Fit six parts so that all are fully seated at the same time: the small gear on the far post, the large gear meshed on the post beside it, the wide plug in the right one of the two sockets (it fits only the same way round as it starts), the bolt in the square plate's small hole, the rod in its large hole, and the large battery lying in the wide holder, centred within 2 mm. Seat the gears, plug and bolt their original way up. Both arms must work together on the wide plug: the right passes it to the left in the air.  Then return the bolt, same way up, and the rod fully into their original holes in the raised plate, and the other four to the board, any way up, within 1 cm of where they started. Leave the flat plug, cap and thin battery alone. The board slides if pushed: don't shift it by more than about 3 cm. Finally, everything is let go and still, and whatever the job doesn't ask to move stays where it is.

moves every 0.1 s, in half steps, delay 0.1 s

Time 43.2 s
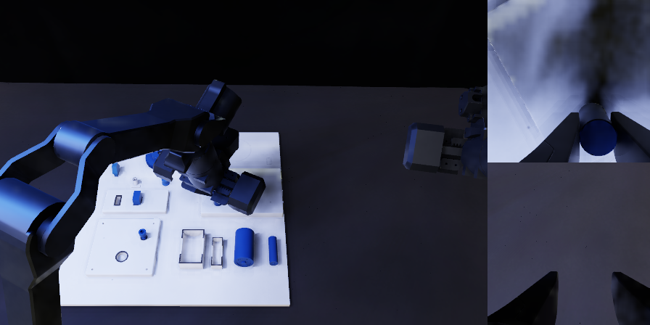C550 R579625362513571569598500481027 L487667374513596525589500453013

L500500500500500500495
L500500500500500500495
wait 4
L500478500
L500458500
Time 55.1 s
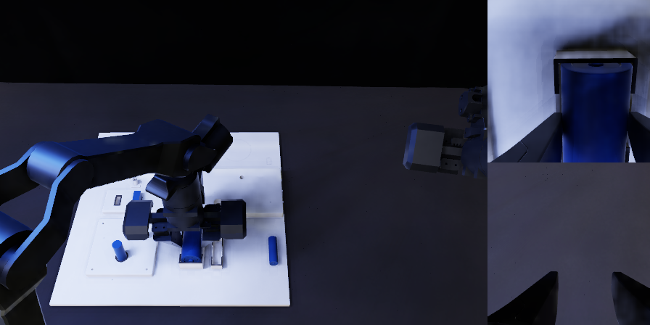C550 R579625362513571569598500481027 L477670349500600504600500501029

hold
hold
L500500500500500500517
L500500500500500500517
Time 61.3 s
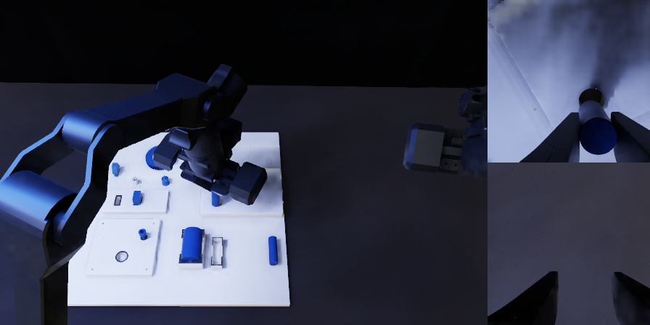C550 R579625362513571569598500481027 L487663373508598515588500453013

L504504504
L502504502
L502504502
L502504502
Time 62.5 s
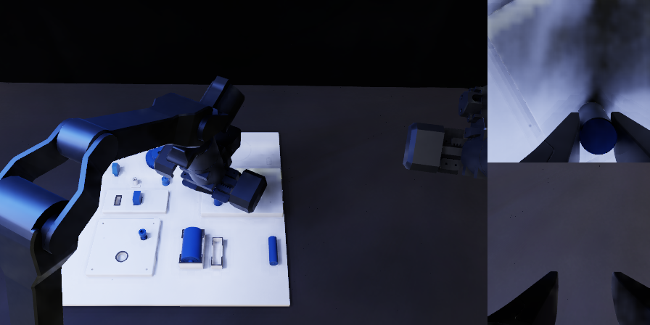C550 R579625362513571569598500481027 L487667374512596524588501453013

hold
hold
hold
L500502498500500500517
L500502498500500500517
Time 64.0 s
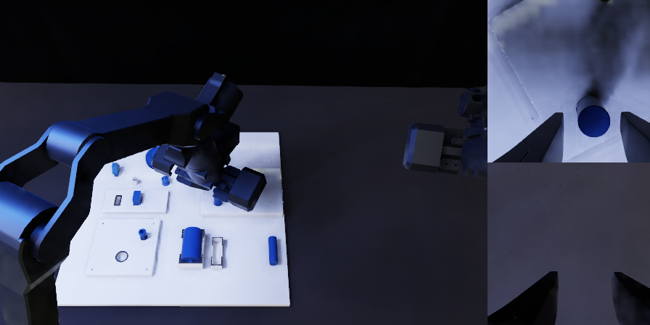C550 R579625362513571569598500481027 L486662372512596526589501454028

L404482440498478500500
L391494433498474498500
L389516433498474498500
L397530438500476498500
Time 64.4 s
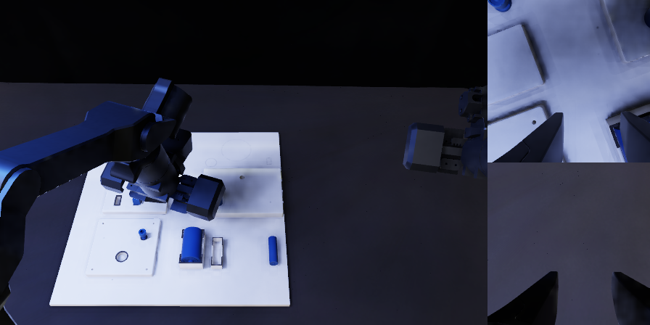C550 R579625362513571569598500481027 L467658361508596527595501468028

L435548465500484498500
L471558492500492500500
L496548506
L499536508
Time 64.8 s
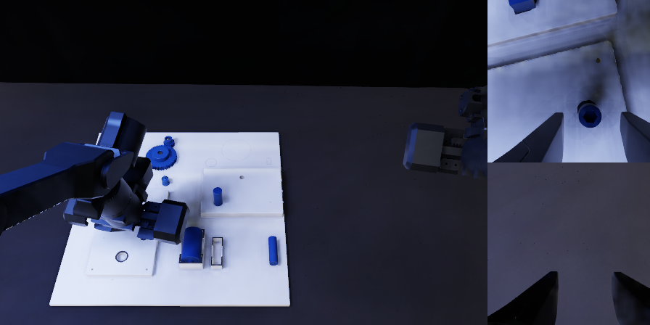C550 R579625362513571569598500481027 L455667355506596528598500478028

L502516506
L502506502
hold
hold
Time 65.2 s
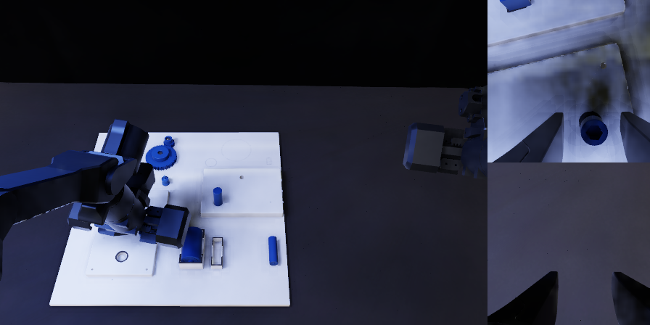C550 R579625362513571569598500481027 L455670356506596528598500478028

hold
L500500500500500500478
L500500500500500500478
L500500500500500500491
hold
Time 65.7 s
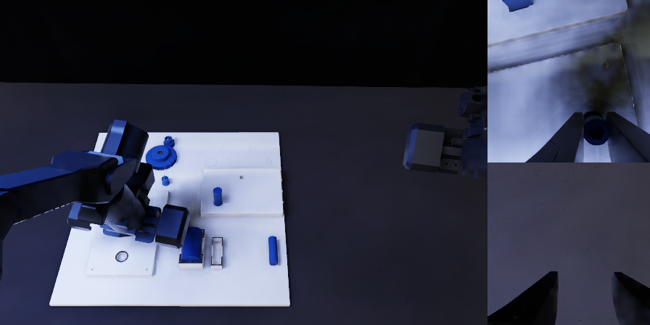C550 R579625362513571569598500481027 L455670356506596528598500478009

hold
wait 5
L500478500
L500456498
L506434504
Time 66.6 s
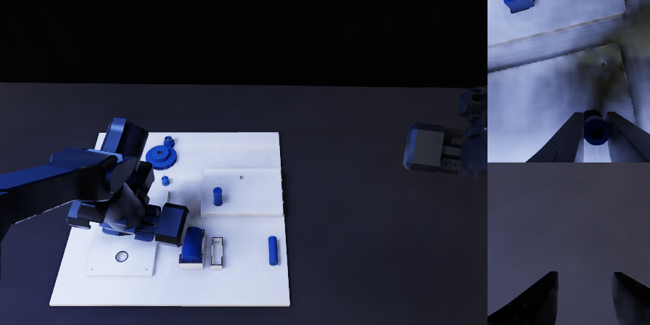C550 R579625362513571569598500481027 L455668356506596528598500478009

L511424507
L546440534496508502500
L576464558492516503500
L597484574490520505500
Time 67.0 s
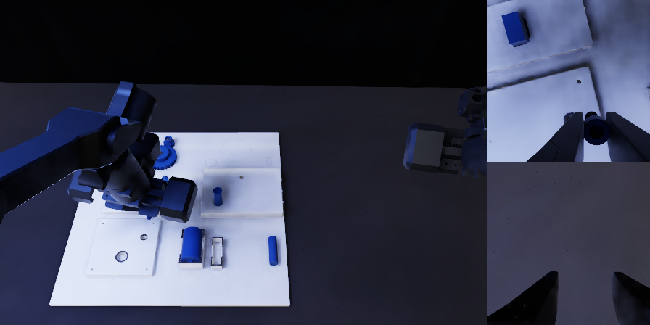C550 R579625362513571569598500481027 L464655362507597525596500472009

L602492578490520505500
L602496580490520503500
L604496580488520503500
L593518573490518503500
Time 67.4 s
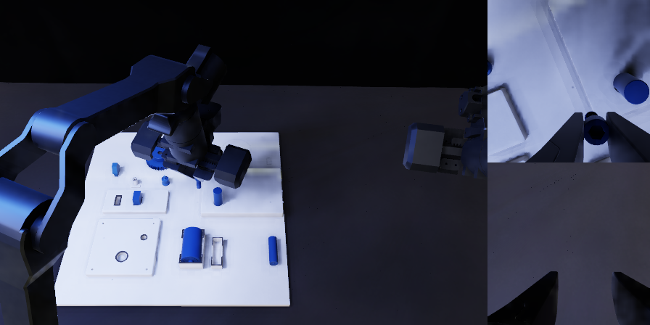C550 R579625362513571569598500481027 L482655376506598517592501461009

L583540565492516503500
L557550545494512504500
L532546525496506502500
L511526511
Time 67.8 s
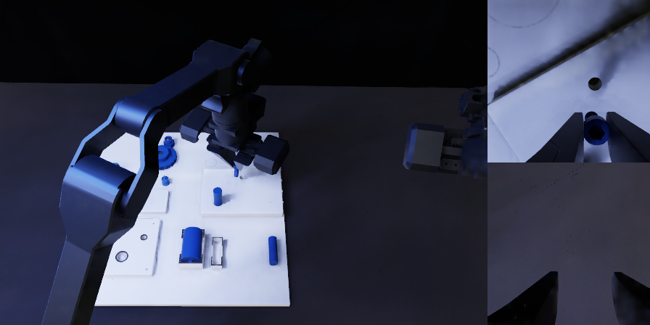C550 R579625362513571569598500481027 L496663386505599510588500452009

L504508504
L502496502
hold
hold
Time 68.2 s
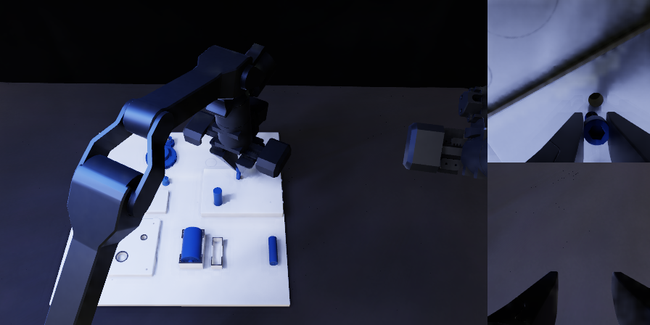C550 R579625362513571569598500481027 L497665387505599510588500452009

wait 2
L506504504
L510508507
L510508507
L504508504
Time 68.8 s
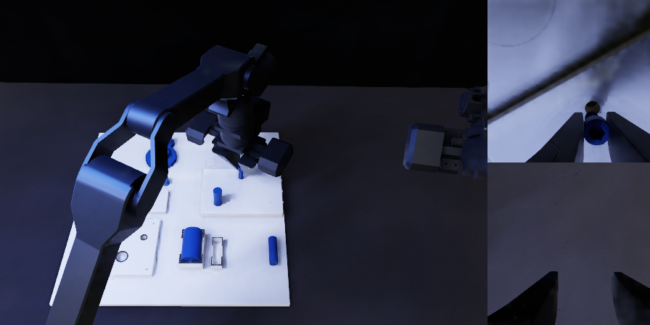C550 R579625362513571569598500481027 L498666388505599510587500451009

L502504502
L502504502
L502504504502500498500
L502504504
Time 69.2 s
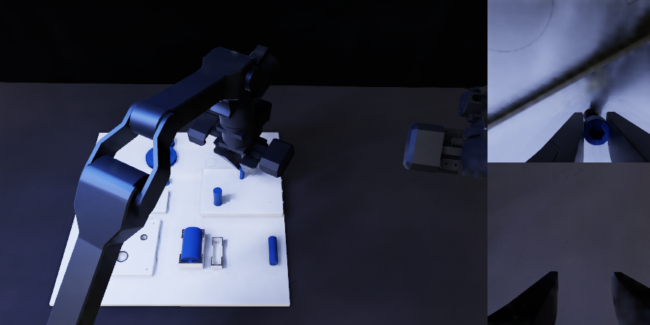C550 R579625362513571569598500481027 L498667389505599510587500451009

L500504500504500496500
L500500500508500495500
L498502500510500495500
L500502500512500495500
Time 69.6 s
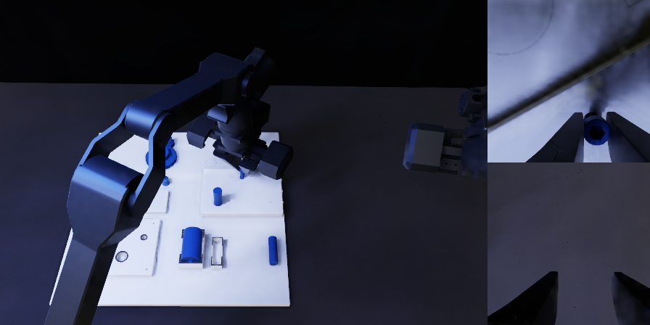C550 R579625362513571569598500481027 L498668389508599514587500451009

L500506498510500495500
L498508498510500495500
L500512500511500493500
L500516500511500493500
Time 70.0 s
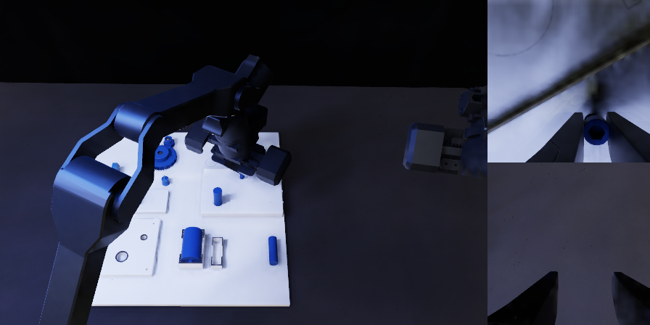C550 R579625362513571569598500481027 L498669389512597521587500451009

L498510500506500496500
hold
hold
hold
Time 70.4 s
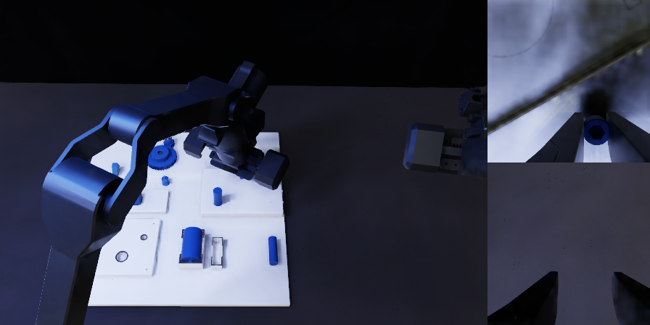C550 R579625362513571569598500481027 L498670389514596525587500451009

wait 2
L500502500500500500522
L500502500500500500522
L500500500500500500514
hold
